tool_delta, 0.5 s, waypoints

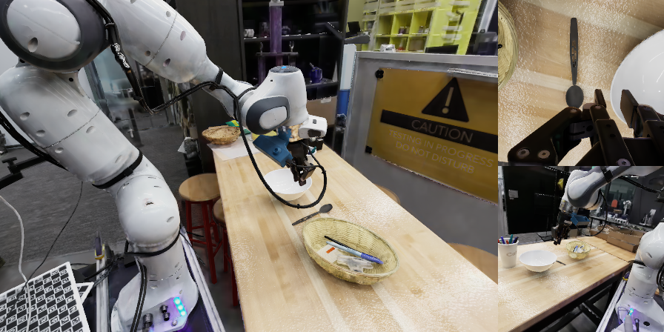R 136 407 675, 17 97 17, -47 -7 88, 24. Camera 543, -3 46 89, 100 6 0

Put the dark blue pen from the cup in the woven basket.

R355608463478506504499
